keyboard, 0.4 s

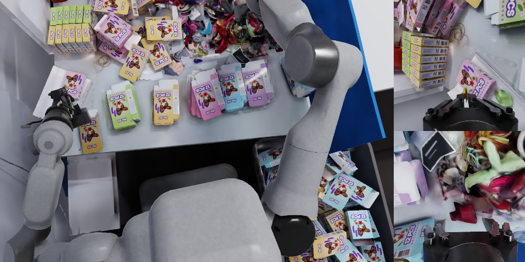R 273 1099 524, 34 94 2, -4 0 100, 69. L -435 1073 336, -22 70 68, 21 71 -67, 7. Camera 1145, 0 98 18, 100 0 0

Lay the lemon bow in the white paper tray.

R> d2 f9 L> a2 f7 s1 x7
